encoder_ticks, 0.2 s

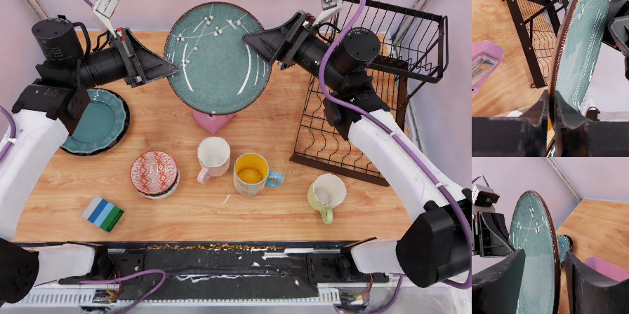R joints 18 87 69 27 -33 45, 406 -59 361, 63 77 11, 64 -43 -64, 40. L joints -9 82 72 -5 48 -40, 365 105 324, 52 -83 -18, -46 -45 77, 4. Camera -28 -12 819, 37 -2 -93, -1 -100 2
2253,3036,2829,2353,1676,2564,40,1946,2980,2869,1992,2595,1596,4

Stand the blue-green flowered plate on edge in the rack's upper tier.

2253,3035,2809,2375,1694,2559,40,1946,2980,2869,1992,2595,1596,0
